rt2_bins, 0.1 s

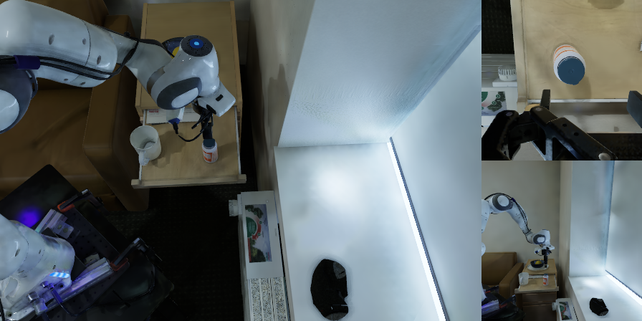R 574 -60 142, 2 2 -100, 73 69 3, 78. Camera 193 -508 1052, 35 29 -89, 65 -76 1

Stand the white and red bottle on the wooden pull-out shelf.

0 128 128 129 129 127 129 0
